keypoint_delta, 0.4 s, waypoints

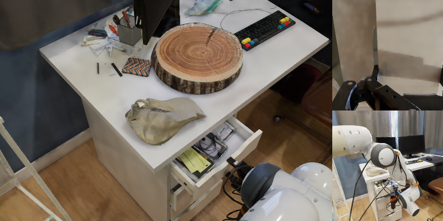R 208 1065 634, -68 -2 74, 2 -100 -1, 84. Camera 950, 0 77 64, 100 0 0

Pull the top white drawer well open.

R551499441505464501501544504
